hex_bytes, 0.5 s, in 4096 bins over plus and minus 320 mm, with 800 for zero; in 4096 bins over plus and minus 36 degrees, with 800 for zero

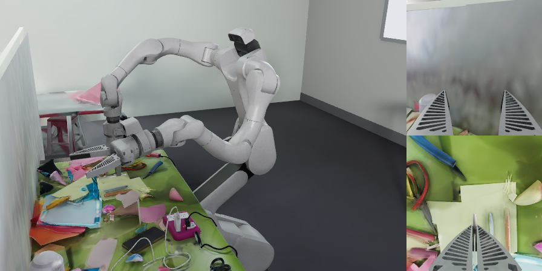R -374 758 1597, 0 100 0, 38 0 -92, 5. L -364 492 1088, -80 11 -59, -60 -8 80, 119. Base. Camera 821, 0 34 94, 100 0 0

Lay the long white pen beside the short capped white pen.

80B8208957FA80371BFFF800800800800800800030800800800
